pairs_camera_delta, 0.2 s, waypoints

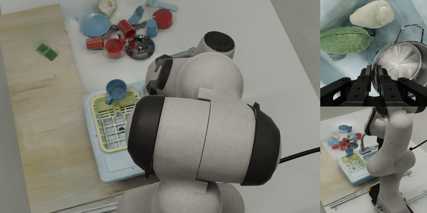R 86 22 1322, -13 51 85, -41 75 -51, 8. Camera 1294, 0 -47 -88

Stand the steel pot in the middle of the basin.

position x=+0 y=+10 z=+20 rotation rx=+0.1 ry=+0.1 rz=+0.0 grip=-8
